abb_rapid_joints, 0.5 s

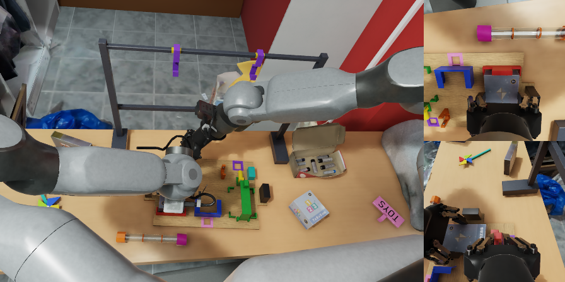R joints 39 78 -98 82 91 -24 -21, 472 156 56, -1 51 -86, 99 -11 -8, 20. L joints 137 44 -73 -122 41 -8 50, 384 167 24, 26 -4 -97, 15 99 0, 71. Camera 15 232 873, 53 -20 -83, -16 -98 14
T_ROB_R: MoveAbsJ [38.6,78.4,-98.1,82.4,91.3,-24.4,-21.0], vmax, fine, tool0;
T_ROB_R: g_MoveTo 19.5;
T_ROB_L: MoveAbsJ [137.5,44.4,-73.0,-122.0,40.9,-8.1,49.6], vmax, fine, tool0;
T_ROB_L: g_MoveTo 70.9;

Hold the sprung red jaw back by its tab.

T_ROB_R: MoveAbsJ [38.3,78.6,-98.3,82.3,91.2,-24.4,-20.8], vmax, fine, tool0;
T_ROB_R: g_MoveTo 11.7;
T_ROB_L: MoveAbsJ [137.5,43.9,-72.5,-123.0,41.4,-7.6,50.0], vmax, fine, tool0;
T_ROB_L: g_MoveTo 64.2;
